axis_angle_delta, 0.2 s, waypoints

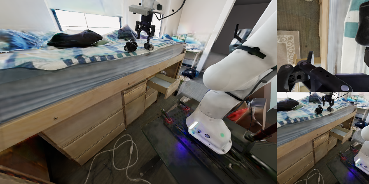R 540 66 36, 17 1 -99, 95 26 17, 88. Camera -48 488 111, 66 -46 -59, -54 -84 4

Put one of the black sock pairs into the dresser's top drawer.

position: 3.2 1.9 0.9; rotation: 0.18 0.98 0.00 3.8; gripper: 8.8
